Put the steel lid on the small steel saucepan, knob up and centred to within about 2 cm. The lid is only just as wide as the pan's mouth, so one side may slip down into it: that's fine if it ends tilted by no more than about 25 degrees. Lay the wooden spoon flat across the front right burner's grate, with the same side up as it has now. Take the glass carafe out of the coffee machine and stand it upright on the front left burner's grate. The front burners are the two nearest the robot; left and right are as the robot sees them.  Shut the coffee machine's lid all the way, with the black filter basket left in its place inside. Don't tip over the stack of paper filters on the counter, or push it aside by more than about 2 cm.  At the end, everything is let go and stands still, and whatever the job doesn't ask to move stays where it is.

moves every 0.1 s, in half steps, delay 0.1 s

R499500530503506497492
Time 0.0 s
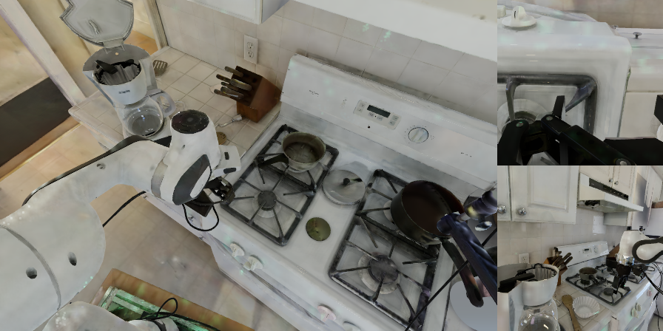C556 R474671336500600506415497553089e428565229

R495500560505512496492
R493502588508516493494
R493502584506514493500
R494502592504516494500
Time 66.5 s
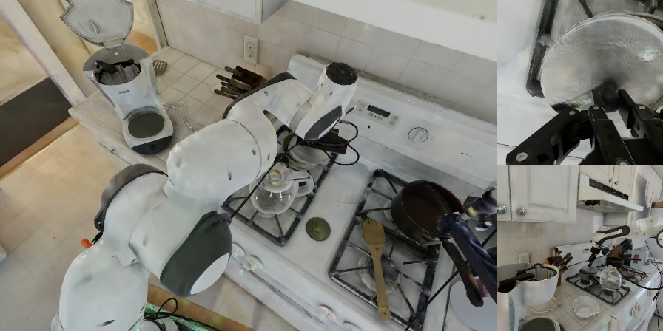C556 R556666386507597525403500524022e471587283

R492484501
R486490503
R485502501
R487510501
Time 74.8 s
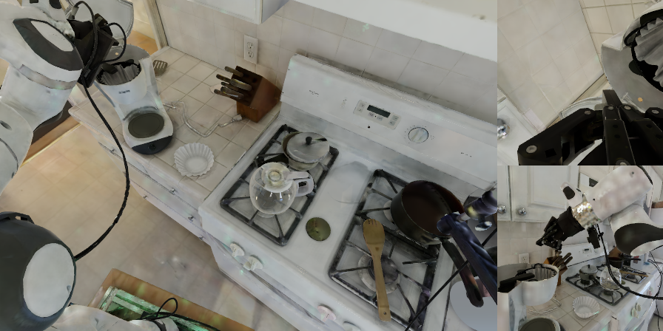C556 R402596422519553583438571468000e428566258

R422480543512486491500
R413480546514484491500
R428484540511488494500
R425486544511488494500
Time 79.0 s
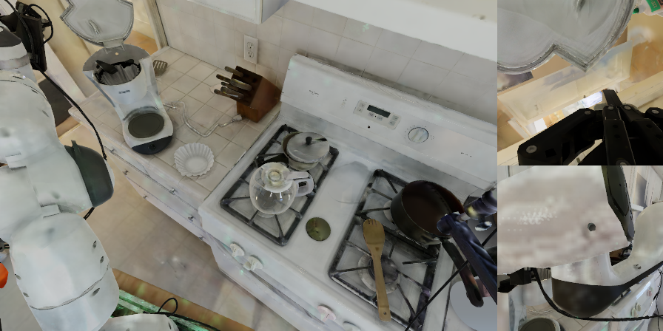C556 R346597449508529595464590475000e415591299

R510526571
R509532586
R517524579501494502500
R524514568501492504500
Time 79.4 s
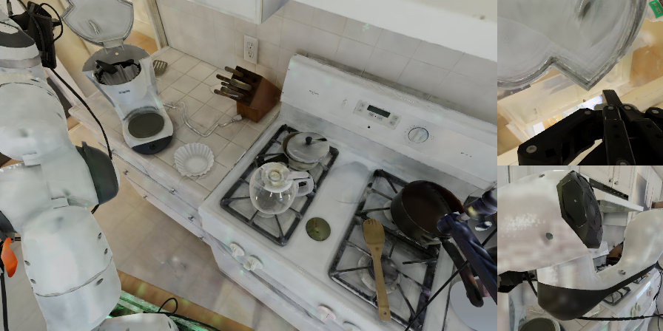C556 R350601458510530595465590475000e414597303

R526488524501492504500
R528468485502494506500
R528456449500494504500
R535454424
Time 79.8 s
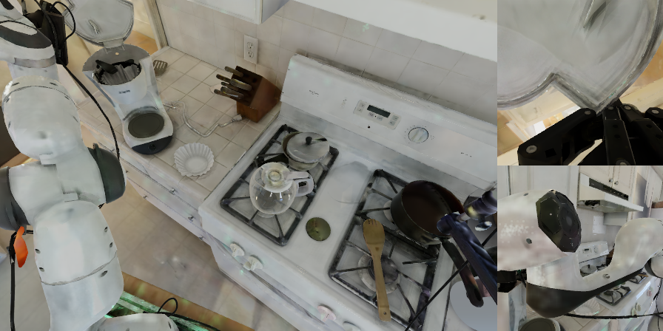C556 R352599462508528596465591476000e415599305

R545466406
R550482395
R542502413495498504500
R542520413495500504500
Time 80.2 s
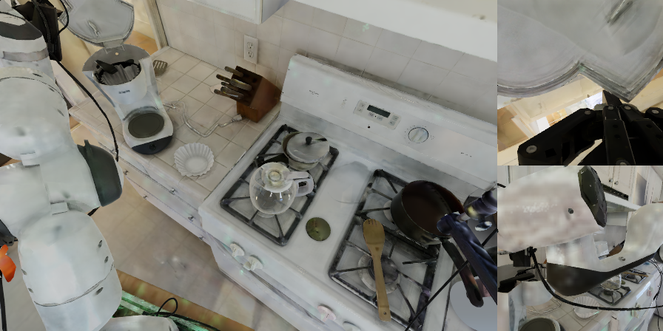C556 R356591453507527596466591477000e419589298

R537530417493498505500
R536534420493498505500
R533530434495498504500
R530530439496500506500
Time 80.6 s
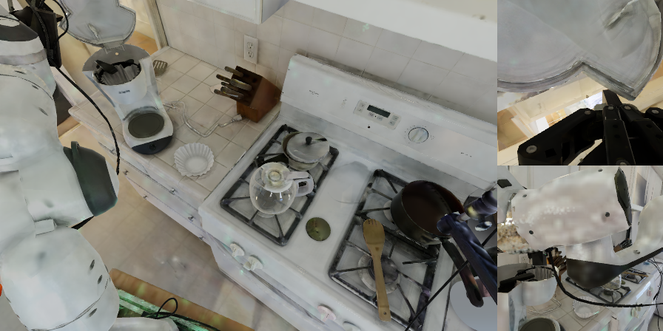C556 R359593446507528596466591476000e423582290

R525528443496500506500
R522526447496498506500
R519522450498498505500
R521520454
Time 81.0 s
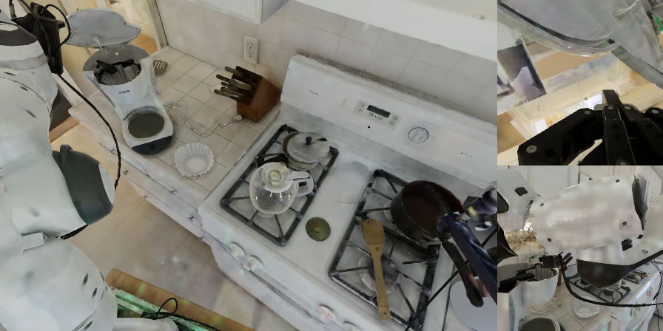C556 R361594441508528596466591476000e424578286

R520520456
R520520456
R517518459
R514516465
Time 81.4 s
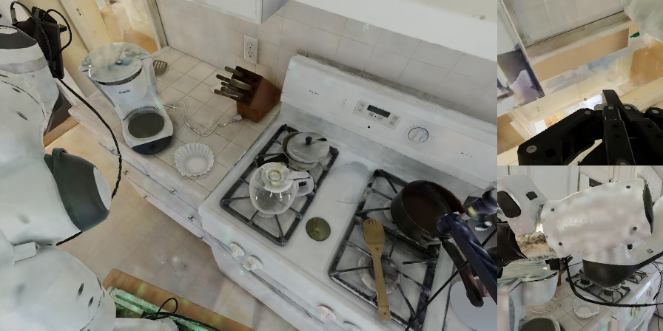C556 R363596438508529595465591476000e424576283

R512514470
R512512474
R510512477
R509510477
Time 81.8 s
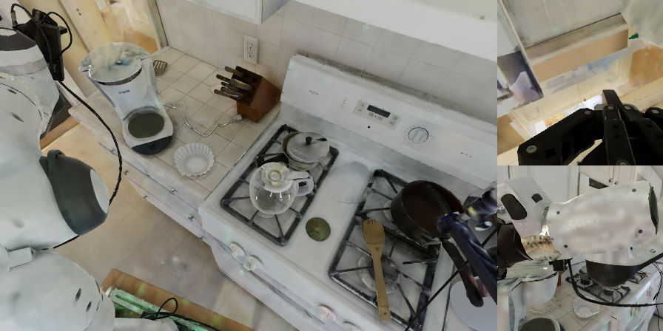C556 R363596437508529595465590476000e425575281

R509510479
R506512483
R502510489
R498508494
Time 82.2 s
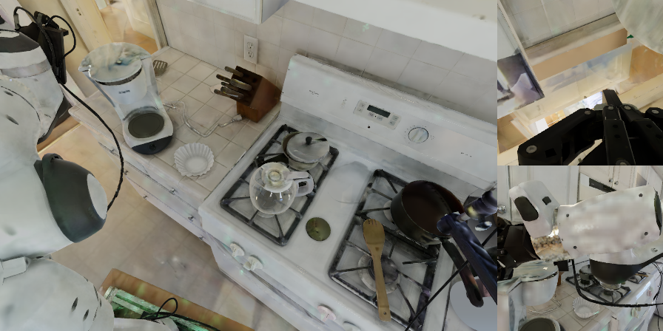C556 R365597434507529595464590475000e426574279

R496504501
R497500503
R498498505
R498498505
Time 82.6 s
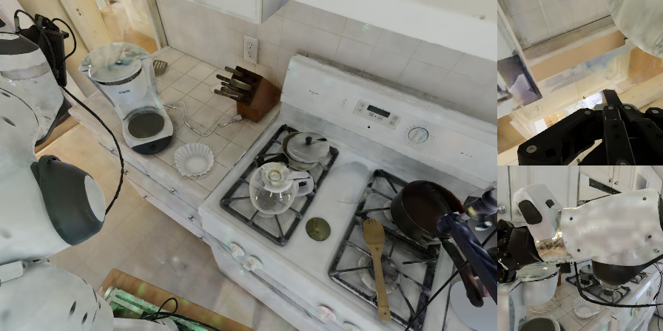C556 R365597434507529595464590475000e426573278

R498498505
R498498505
R498498505
R498498505
R498498505
R498498505
R498498505
R498498505
R498500505
R498500505
R497502503
R497502503
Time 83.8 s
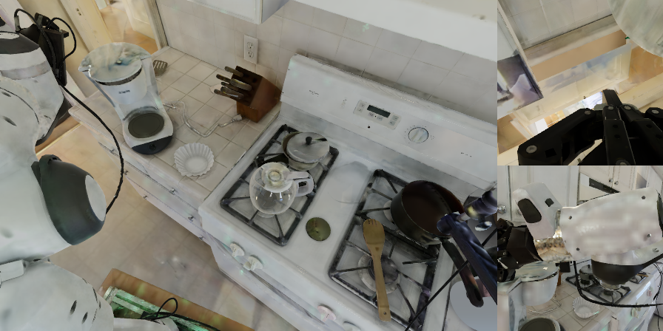C556 R365597435507529595464590475000e426574278

hold
hold
hold
hold
